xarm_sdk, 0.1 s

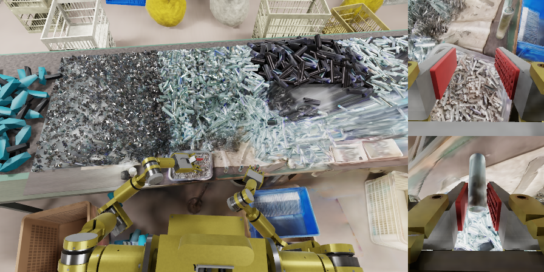R 473 -274 60, 62 -32 -71, 46 89 0, 20. L 473 41 108, 28 -67 -69, -92 -38 0, 43. Camera 48 33 1249, 46 0 -89, 3 -100 1
right.set_servo_cartesian([472.6, -273.7, 60.1, -179.8, 44.5, 152.9])
right.set_gripper_position(210)
left.set_servo_cartesian([472.9, 40.7, 107.6, 179.9, -46.4, -67.3])
left.set_gripper_position(440)

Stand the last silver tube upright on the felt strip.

right.set_servo_cartesian([473.2, -273.6, 61.9, -180.1, 44.9, 152.7])
right.set_gripper_position(364)
left.set_servo_cartesian([473.0, 40.7, 107.5, 179.8, -46.5, -67.3])
left.set_gripper_position(448)
